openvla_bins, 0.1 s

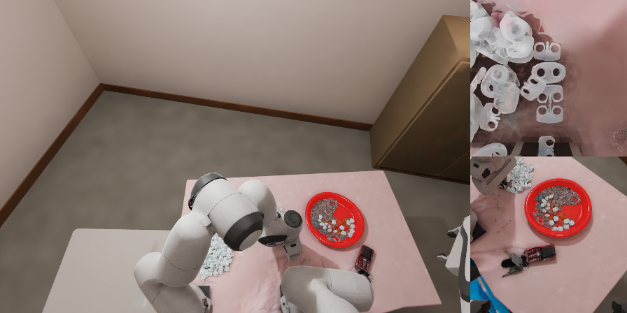R 657 275 802, -22 36 90, 66 -63 41, 78. L 216 386 1173, 2 57 82, 29 78 -55, 10. Camera 1199, -2 -57 -82

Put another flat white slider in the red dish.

128 128 128 128 128 128 255 128 128 128 128 128 128 21
